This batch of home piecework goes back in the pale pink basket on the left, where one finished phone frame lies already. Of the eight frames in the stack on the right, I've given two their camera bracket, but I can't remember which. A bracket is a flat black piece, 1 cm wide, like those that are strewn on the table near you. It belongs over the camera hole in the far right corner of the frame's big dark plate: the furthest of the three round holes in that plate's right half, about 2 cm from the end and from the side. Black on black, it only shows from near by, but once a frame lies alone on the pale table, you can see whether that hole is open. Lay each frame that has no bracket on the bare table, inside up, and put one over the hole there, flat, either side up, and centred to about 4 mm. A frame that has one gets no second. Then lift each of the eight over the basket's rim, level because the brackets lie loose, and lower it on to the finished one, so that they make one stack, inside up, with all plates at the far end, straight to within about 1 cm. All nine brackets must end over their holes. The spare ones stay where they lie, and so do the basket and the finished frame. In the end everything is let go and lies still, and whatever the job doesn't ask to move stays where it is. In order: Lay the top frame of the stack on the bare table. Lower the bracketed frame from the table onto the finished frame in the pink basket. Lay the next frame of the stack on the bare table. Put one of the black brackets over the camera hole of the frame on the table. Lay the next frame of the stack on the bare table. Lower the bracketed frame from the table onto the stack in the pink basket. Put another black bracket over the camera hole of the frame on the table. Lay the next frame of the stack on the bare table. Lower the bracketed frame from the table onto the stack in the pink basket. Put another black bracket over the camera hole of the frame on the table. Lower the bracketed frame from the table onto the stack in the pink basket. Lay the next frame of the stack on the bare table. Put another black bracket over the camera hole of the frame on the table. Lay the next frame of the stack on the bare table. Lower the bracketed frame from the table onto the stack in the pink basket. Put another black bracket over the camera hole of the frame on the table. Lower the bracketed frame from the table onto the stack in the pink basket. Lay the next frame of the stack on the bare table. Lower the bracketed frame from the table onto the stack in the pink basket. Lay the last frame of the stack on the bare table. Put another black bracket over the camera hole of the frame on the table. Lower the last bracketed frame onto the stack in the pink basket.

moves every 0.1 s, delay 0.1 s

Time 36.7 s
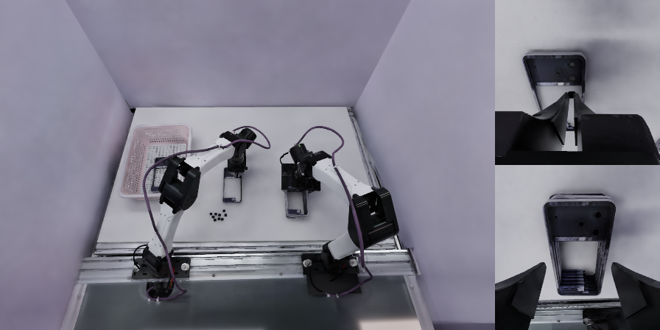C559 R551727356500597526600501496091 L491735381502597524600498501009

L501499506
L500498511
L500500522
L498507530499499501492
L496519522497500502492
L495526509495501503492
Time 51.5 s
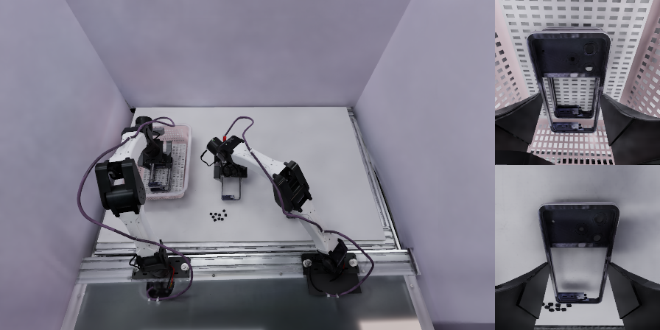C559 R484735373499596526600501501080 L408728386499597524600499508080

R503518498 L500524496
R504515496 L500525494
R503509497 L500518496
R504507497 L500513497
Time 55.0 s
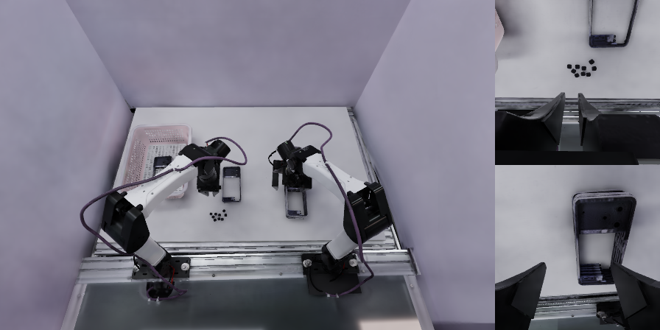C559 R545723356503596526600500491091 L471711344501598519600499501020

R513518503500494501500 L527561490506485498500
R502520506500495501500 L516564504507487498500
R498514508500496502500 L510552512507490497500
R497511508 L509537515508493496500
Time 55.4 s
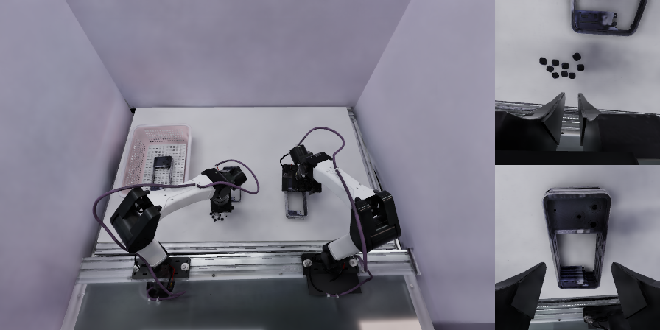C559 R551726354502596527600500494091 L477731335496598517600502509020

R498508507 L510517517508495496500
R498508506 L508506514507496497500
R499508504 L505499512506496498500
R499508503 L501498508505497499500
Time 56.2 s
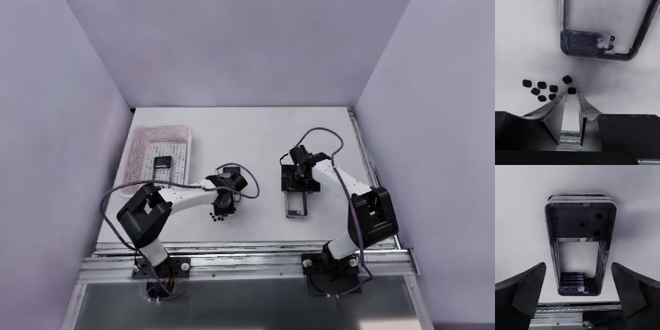C559 R551729356500596526600501496091 L480739338499597523599498513020

L500497502
L500497501
L500497500
L501497500
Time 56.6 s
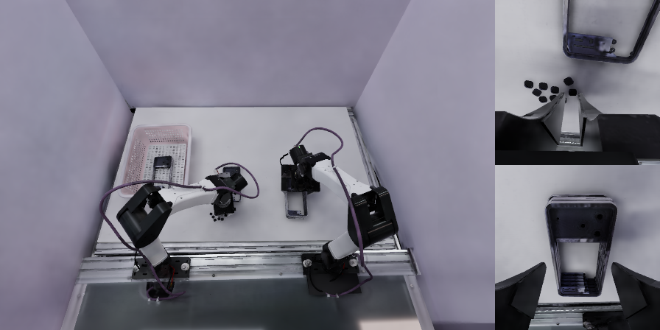C559 R551729356500596526600501496091 L479739338498597524599498515020

L501497500
L501497500
L501497500
L501497500
L502497501
L502497502
L502497502
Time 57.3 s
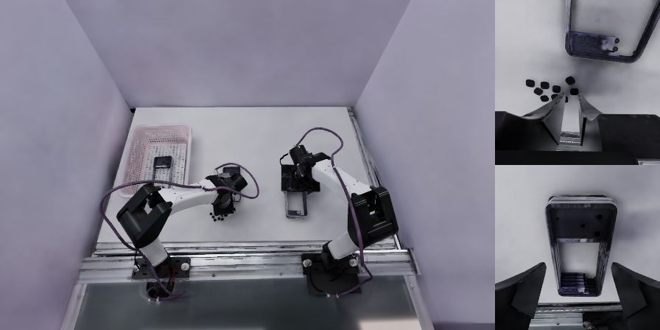C559 R551729356500596526600501496091 L479739338497597523599499515020

L502498501
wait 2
L502501500
L502502500
L503504500
L503505501
L503505501
L503505501
L503505501
L503505501
L502505501
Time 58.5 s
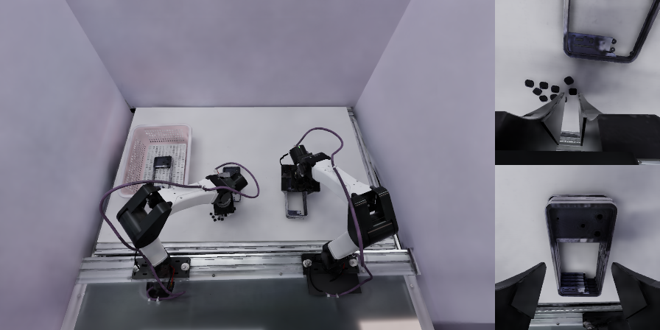C559 R551729356500596526600501496091 L480739338498597524599498515020

L501505500
L500505499
L499505498
L498505497
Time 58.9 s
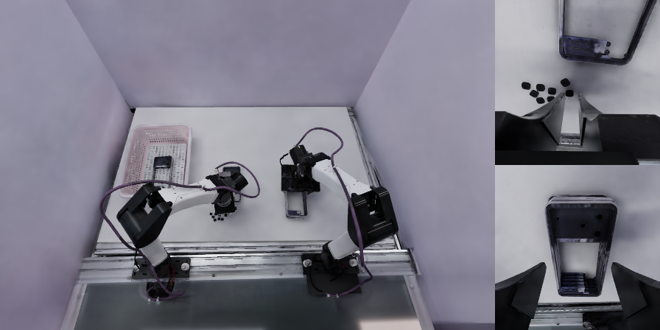C559 R551729356500596526600501496091 L480739339499597525599497515020

L498504497
L498502497
L498502497
L498502498
L498502498
L498502498
L498502498
L498501498
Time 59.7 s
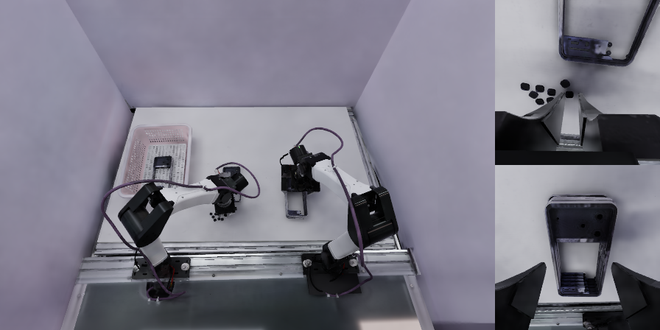C559 R551729356500596526600501496091 L480740339499597524599498515020

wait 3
L500503500
L500507500
L500507500
L500505500
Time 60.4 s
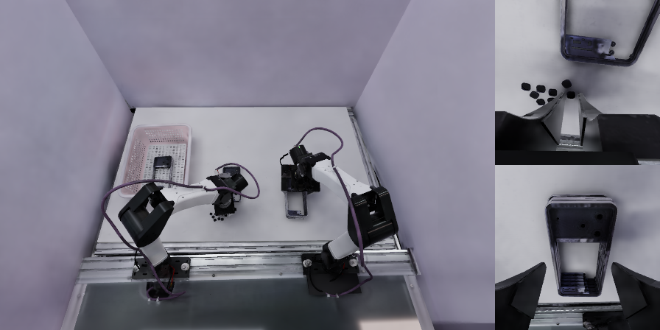C559 R551729356500596526600501496091 L480740339498597524599498515020

L500505500500500500480
L500505500500500500480
L498505499500500501488
L497505499500500502493
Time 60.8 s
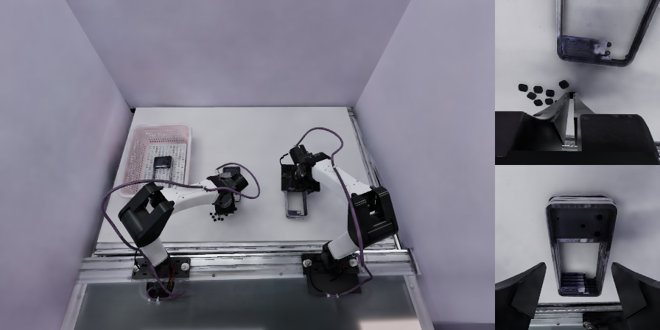C559 R551729356500596526600501496091 L481740339500597524599497515008

L497505499500500502493
L497505499500500502493
L497505499
L497505499
L497499499
L497494499
L497479499
L497464499
L500461508500501501493
L507460521
L514467547503504498493
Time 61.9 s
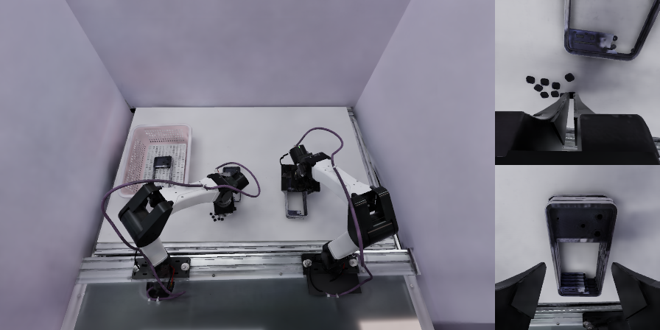C559 R551729356500596526600501496091 L480737338497598522599500515008

L516476565502506499493
L518486582501508500493
L518491585500510500493
L518492578500512500493
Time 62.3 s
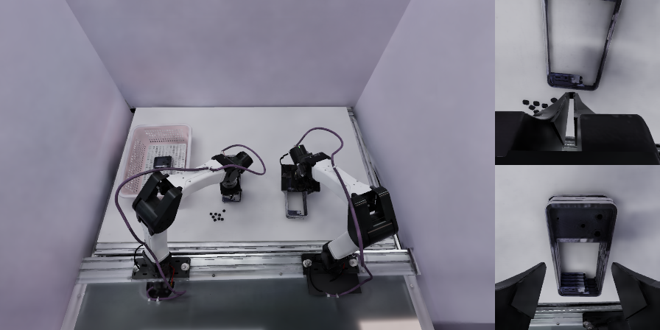C559 R551729356500596526600501496091 L486733358498597524599499513008

L518491572500512499493
L512494549500511499493
L505497528499508500493
L499495510499506500493
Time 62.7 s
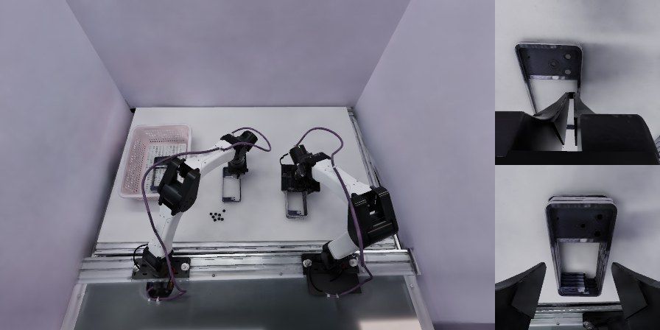C559 R551729356500596526600501496091 L492736379500597525600498506008

L500490505500504499493
L502486507501503498493
L502485508502502498493
L502485508502502498493
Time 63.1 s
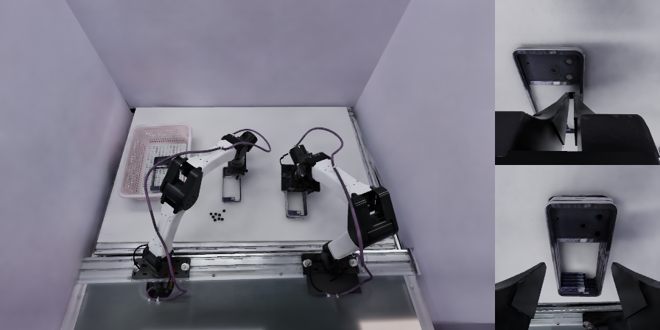C559 R551729356500596526600501496091 L491738379499597522600500503008

L502485508502502498493
L502485508502501498493
L502487507502501498493
L500492504
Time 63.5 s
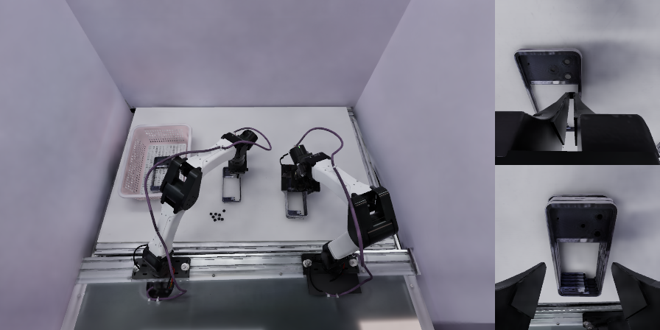C559 R551729356500596526600501496091 L492735380500597524600499502008

L498496501
L499497500
L500497500
L501497501
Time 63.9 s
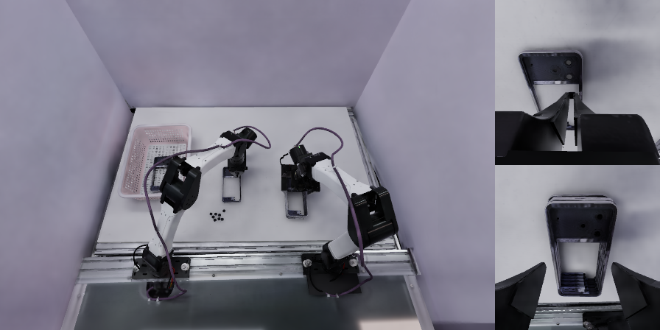C559 R551729356500596526600501496091 L491735381501597523600499501008

L501498501
L501498501
L501498501
L501498501
L501498501
L501498501
L501498501
L501498507
L500498513
L498500525501499499493
L494507533499498501493
L491521523496498503493
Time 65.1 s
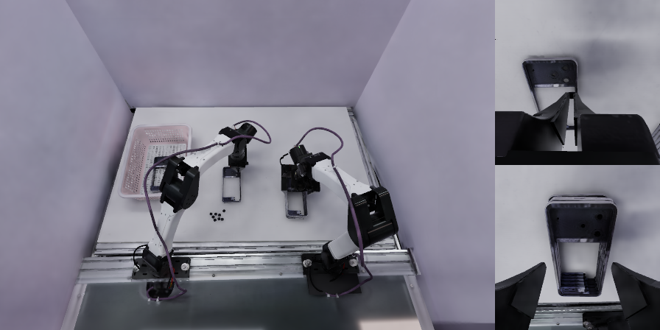C559 R551729356500596526600501496091 L493730385504596527600496502008

L491531509494499504493
L492530494493501504493
L497523492495502503493
L498521491495502503493
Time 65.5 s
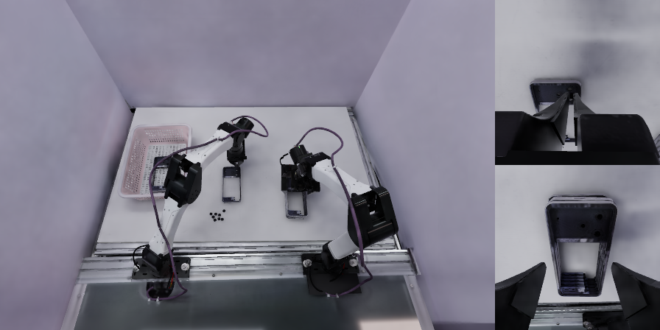C559 R551729356500596526600501496091 L491733393503596528600496504008

L497521492495501503493
L498520492495501503493
L498520492495501503493
L498520492495501503493
L498521492495501503493
L498519492496501503493
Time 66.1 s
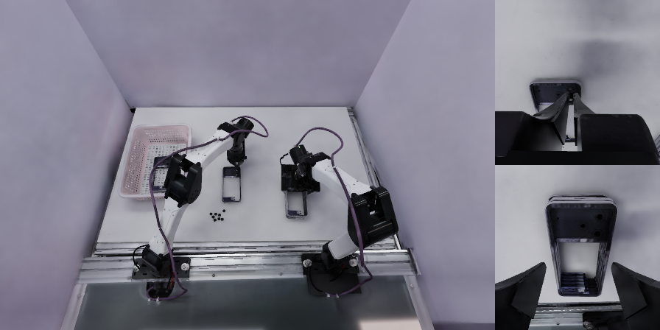C559 R551729356500596526600501496091 L491734393503596527600496504008

L498514493497501502493
L499507496
hold
L502497503
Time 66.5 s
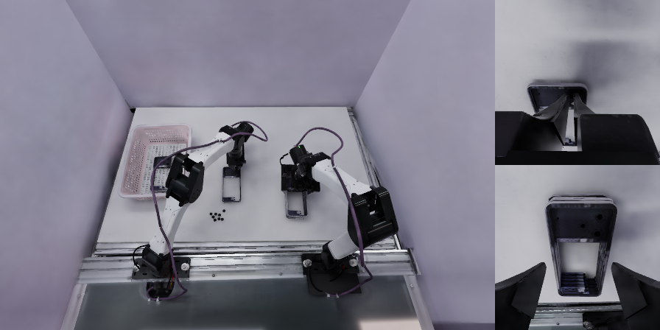C559 R551729356500596526600501496091 L489739391500597523600499504008

L501497503
L501497502
L501498501
L501498500
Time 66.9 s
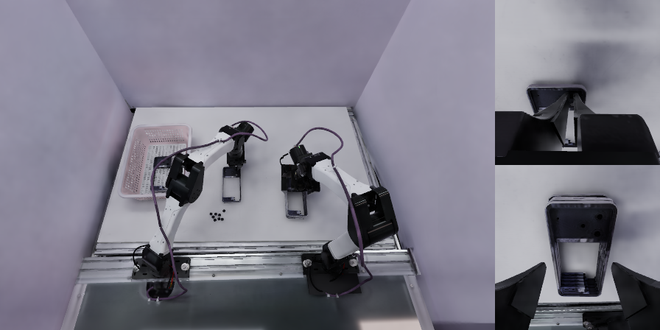C559 R551729356500596526600501496091 L490739391501597524600498504008

L500498500
L500497500
L500497500
L500497500
L501497500
L502497499
L502497499
L502497499
L502497499
L502497499
L502497499
L502497499
L502497499
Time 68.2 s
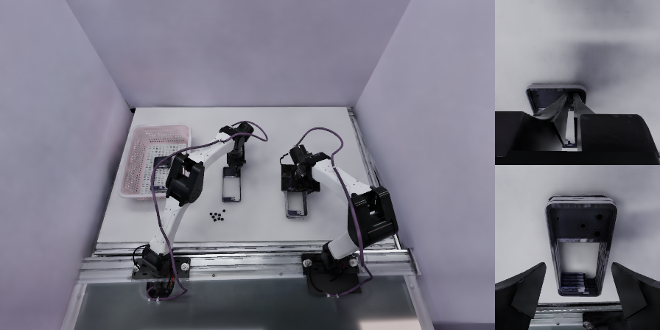C559 R551729356500596526600501496091 L490739391501597524600499504008

L501497500
L501497500
L500497501
L500497501
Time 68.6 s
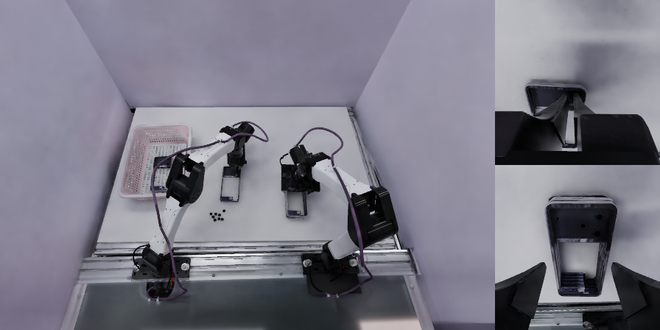C559 R551729356500596526600501496091 L490739391501597524600499503008

L500497501
L500497501
L500498501
L500499501
L500499501500500500514
L500499501500500500507
L500499501500500500505
hold
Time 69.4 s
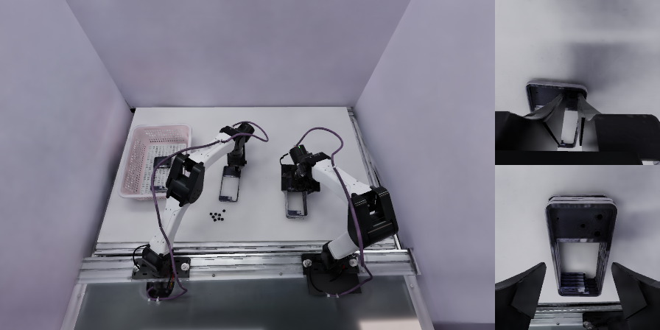C559 R551729356500596526600501496091 L490739391501597524600499503017

hold
hold
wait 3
R501501499 L500494501
R501503498 L500489501
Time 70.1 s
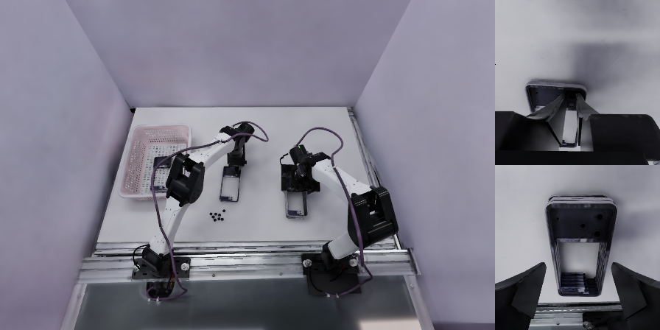C559 R551729356500596526600501496091 L490739391501597524600499503015

R501507498 L500476501
R501512498 L499467499
R501513498 L498471496
R501515497 L496481492
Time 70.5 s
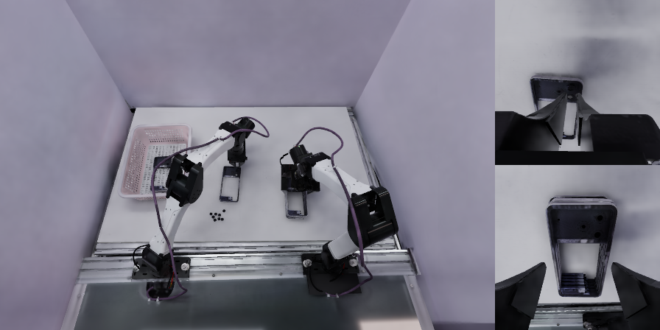C559 R551729356499596527600502496091 L491732392502597526600497503015

R502513496 L489493476497499502540
R502512496 L485497464498500501540
R502511495 L482498454499499501540
R502511495 L486496456502500499540
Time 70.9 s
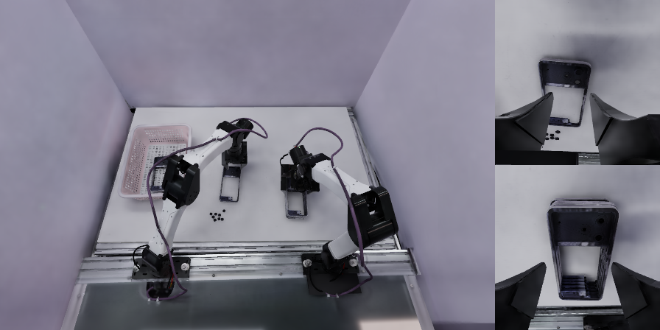C559 R550730357499596528600502496091 L488730387500598522600500503052

R503511494 L495506475504499497535
R503511494 L499519488504499498521
R503510494 L501527500503498499500
R501506497 L501529502
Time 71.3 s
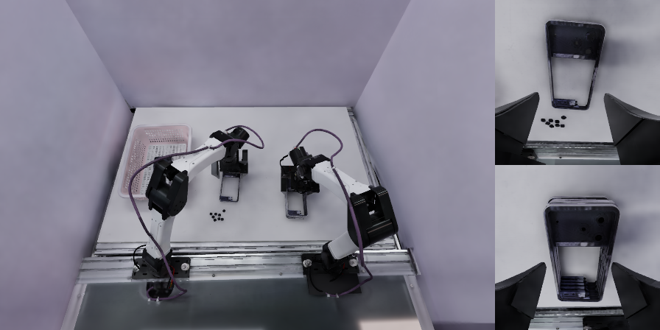C559 R551731356500596527600502496091 L484728374501597523600499502091

R500502500 L501521503
L501517502
L499515501
L498515499
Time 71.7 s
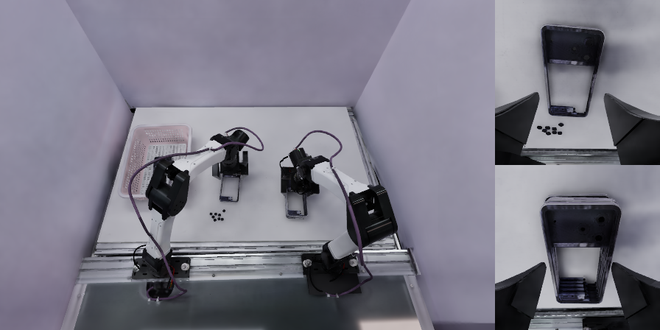C559 R551733355500596527600501496091 L485730375502597525600497503091

L497515498
L497515497
L497514498
L498510499
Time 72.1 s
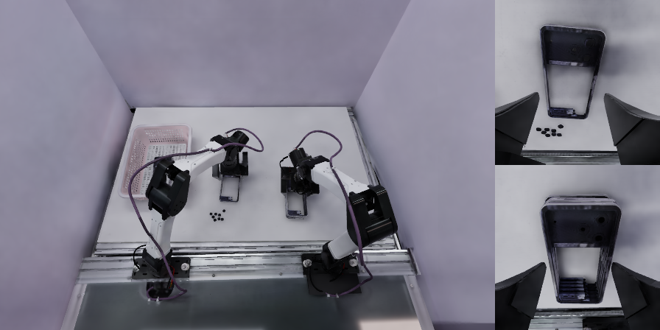C559 R551733355500596527600501496091 L485732375502597525600497503091

L499508501
L499507500
L499506499
L499504499
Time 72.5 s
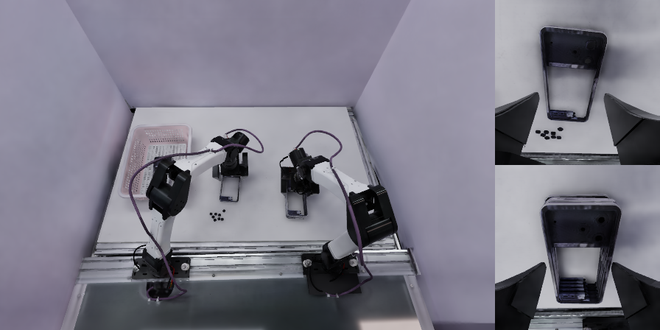C559 R551733355500596527600501496091 L485733375501597525600498504091

L499502499
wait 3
L497499500499506500500
L495499501499511500500
L496499501499511500500
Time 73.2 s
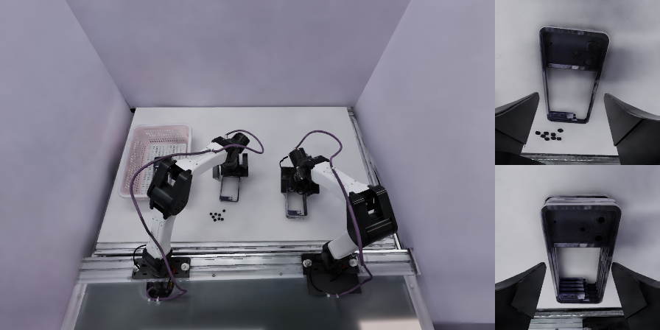C559 R551733355500596527600501496091 L485734375501597524600499503091

L498499500500509499500
L500498501500506498500
L500498501500504498500
L501496502500503497500
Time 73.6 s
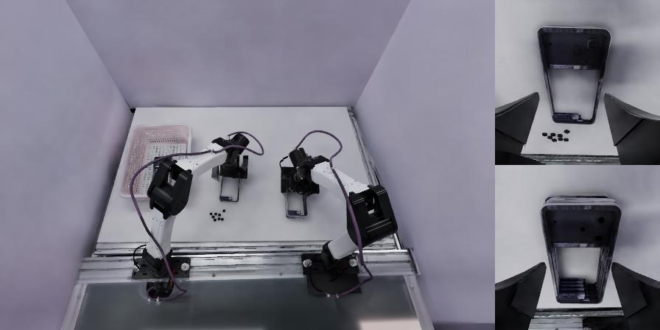C559 R551733355500596527600501496091 L484735374500597524600501496091

L501495502500503497500
L501496502500502497500
L500498502
L500502502
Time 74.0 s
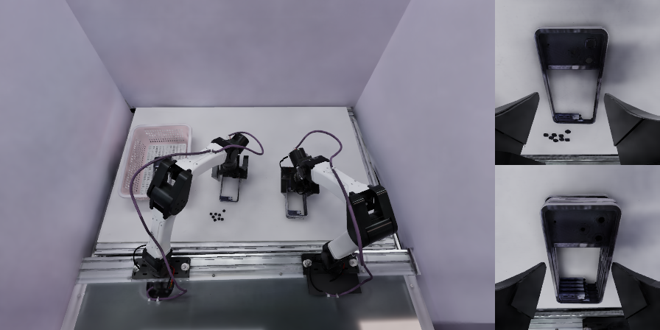C559 R551733355500596527600501496091 L484735375502597523600499494091

L500506501
L500509500
L501510501
L501509501
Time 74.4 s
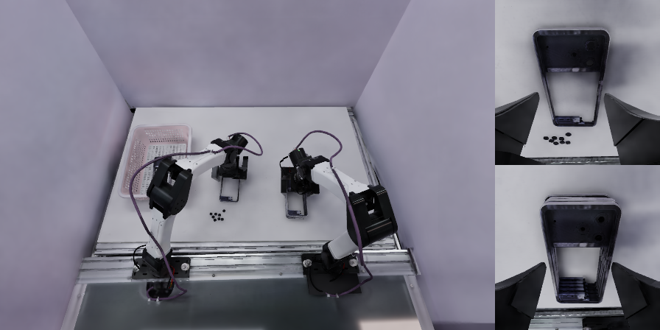C559 R551733355500596526600501496091 L484737375503597523600498493091

L501507502
L500506501
L500505501
L500504500
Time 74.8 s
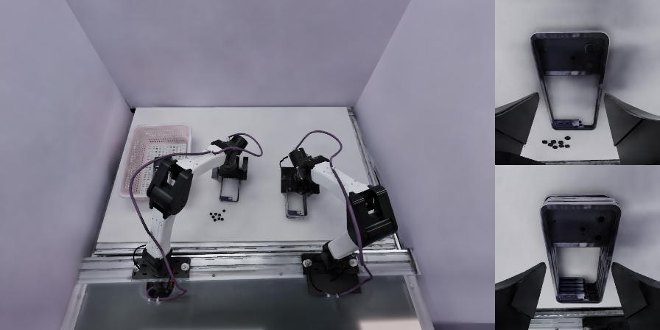C559 R551733355500596526600501496091 L484738375504597524600497493091

L499504499
L499504499
L499504499
L499504499
L499504500
L499503500
L499503500
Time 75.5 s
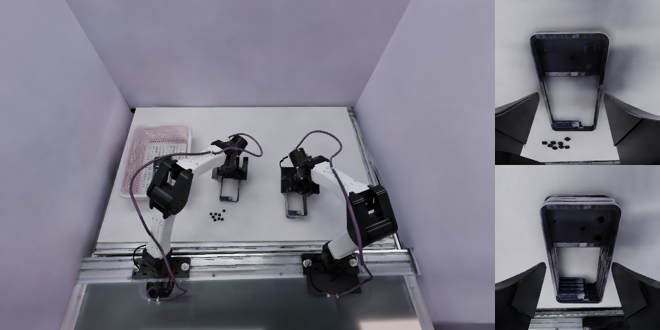C559 R551733355500596526600501496091 L484739375504597524600498493091

L500501500
hold
hold
R500500501500501500493 L500499500500500500493
R500500500500501500493 L500499500500500500493
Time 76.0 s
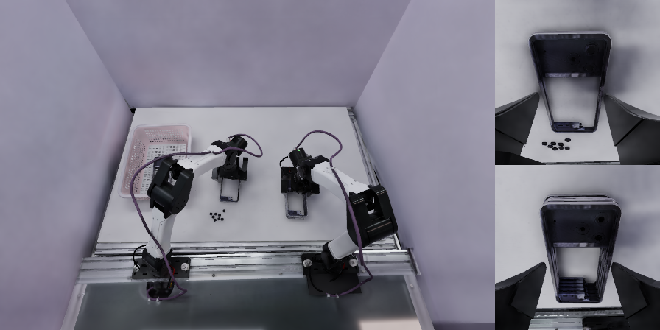C559 R551733355500596526600501496091 L484739375504597523600498493091

R500500500500501500494 L500499500500500500494
hold
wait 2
R500500500500500500494 L500499500500500500494
R500500500500500500494 L500499500500500500494
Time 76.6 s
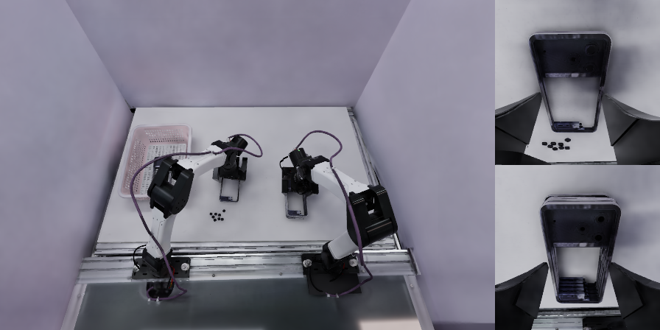C559 R551733355500596526600501496084 L484739375504597523600498493084

R500500501500500500495 L500499500500500500495
hold
hold
hold
R500500501500500500486 L500499500500500500486
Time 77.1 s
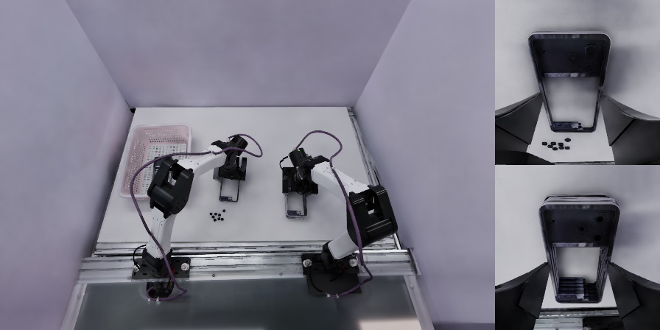C559 R551733355500596526600501496081 L484739375504597523600498493081

R500500500500500500486 L500499500500500500486
R500500501500500500487 L500499500500500500486
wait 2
R500496500 L500495500
R500492500 L500490500
R500482500 L499470500
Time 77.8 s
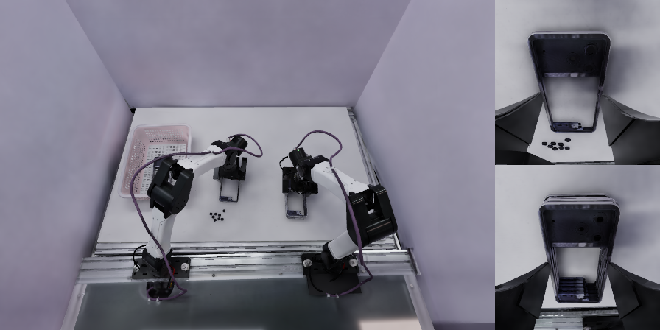C559 R551733355500597526600501496080 L484739375504597523600498493080

R500471501 L499450500
R495471502 L486427504501499500490
R490474502 L472412506502498499490
R469483504 L443410506502497500490
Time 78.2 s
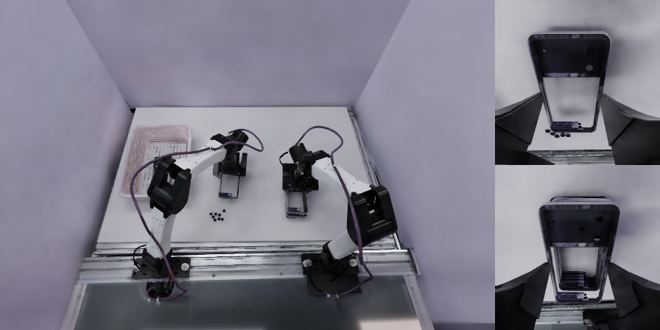C559 R550727357500597526600501496080 L483730376503597522600499494080

R450490508 L423412505502497500490
R427495514500499500490 L411433503501498500490
R419499517500500500490 L409454502500499500490
R417498519500501500490 L412475501499501500490
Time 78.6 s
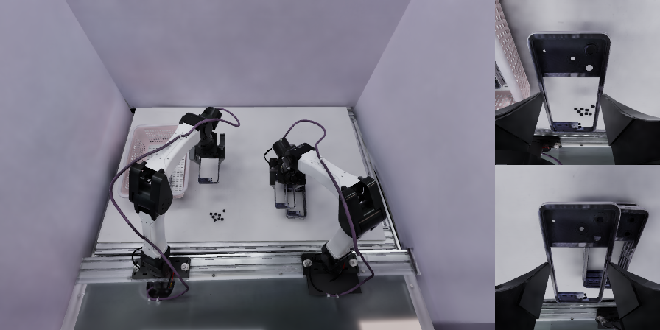C559 R535724360499597526600501499080 L460709382501597525600498503080

R417496520501501501490 L416486502499502500490
R419498519 L418498503500503500490
R420501517500501500490 L419505503501503500490
R427512513 L426523504502504499490
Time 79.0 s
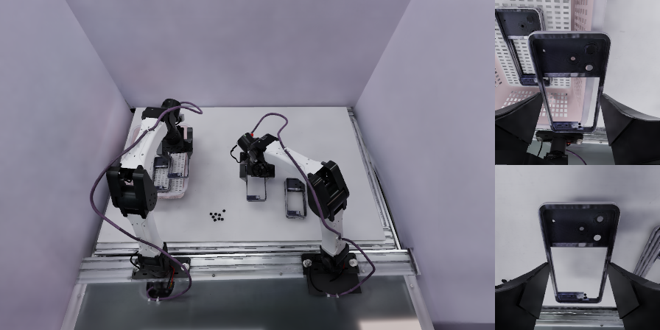C559 R506725369497596527600503501080 L431707384498598522599500510080

R433522510499500498490 L434537510504504499490
R458527503498501497490 L458547512505506499490
R477526499498501497490 L478549514506507499490
R494514496499501497490 L495539516506507499490
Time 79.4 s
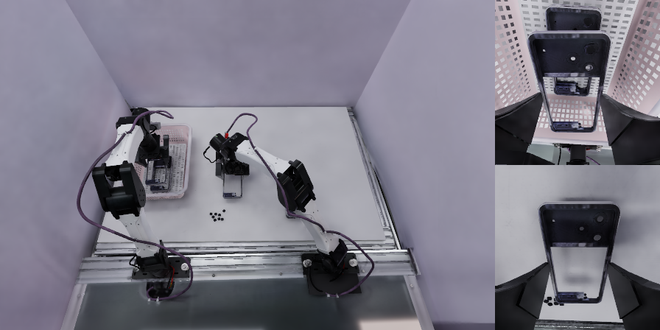C559 R485733373497596526600503503080 L409718382498598519599500514080

R498501498 L503526515506506499490
R498494500 L504512515506504499490
R498494500 L504504512506504500490
R498494500 L505502509504503499490
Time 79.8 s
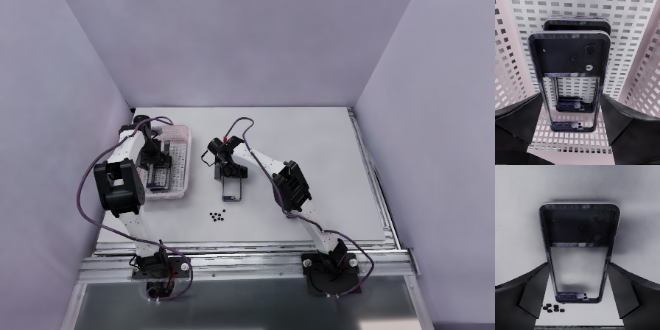C559 R485737373499597524600500502080 L407726384498598521599499511080

R498494500 L505502506503503499490
R498494500 L505502504502503499490
R498494500 L505502504502503499490
R498494500 L505502503502503499490
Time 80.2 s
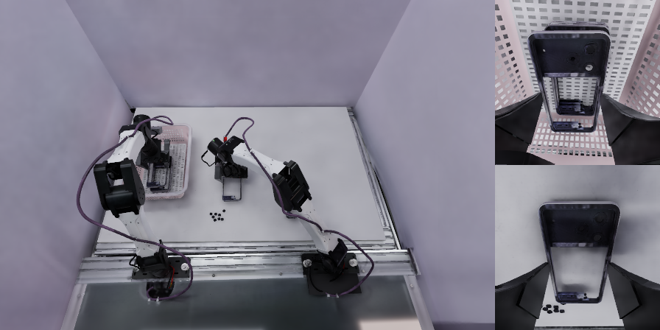C559 R485737373500597525600500501080 L407726385498597523599499510080

R498495500 L504501502
R498495500 L503500502
R498495499 L502498502
R498495500 L501498501
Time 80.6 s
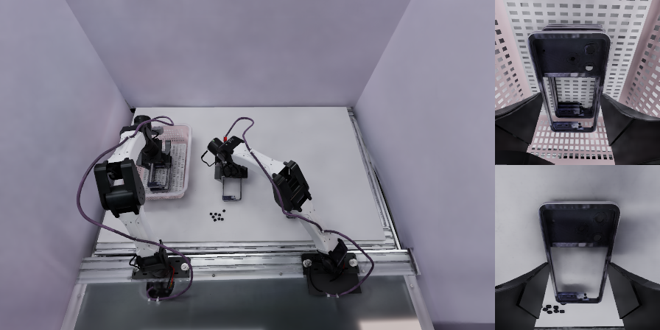C559 R485737373500597525600500501080 L408727386500597524600498508080

R499495500
R499495501
R499495501
R499495501
R499496501
R500496501
R500497501
